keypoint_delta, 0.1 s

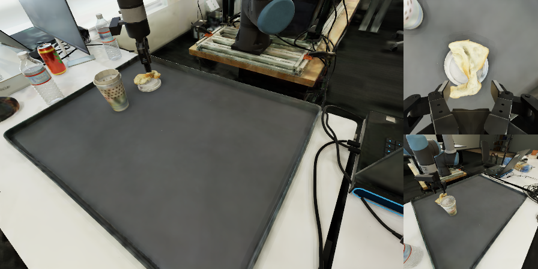R -226 368 717, 1 100 0, -17 0 98, 60. Camera 454, -5 73 68, 100 7 0

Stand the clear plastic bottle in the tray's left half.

R499480500499500495497500503
